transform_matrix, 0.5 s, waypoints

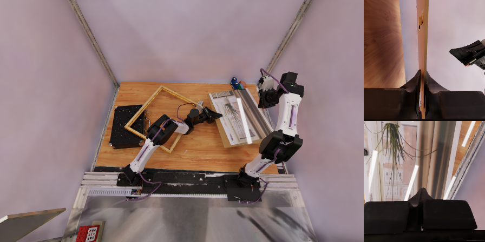R 364 -400 238, 53 20 -83, 33 -94 -1, 0. L 381 -206 109, 43 -90 1, 1 1 100, 5. Camera -167 14 959, 51 2 -86, 1 -100 -2
right matrix: 0.782 0.335 0.526 0.364 0.272 -0.942 0.196 -0.400 0.562 -0.010 -0.827 0.238; gripper: 0.000
left matrix: 0.904 0.007 0.427 0.381 0.426 0.013 -0.904 -0.206 -0.012 1.000 0.008 0.109; gripper: 0.005

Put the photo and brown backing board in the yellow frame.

left matrix: 0.961 0.021 0.276 0.389 0.277 -0.095 -0.956 -0.212 0.006 0.995 -0.097 0.067; gripper: 0.000
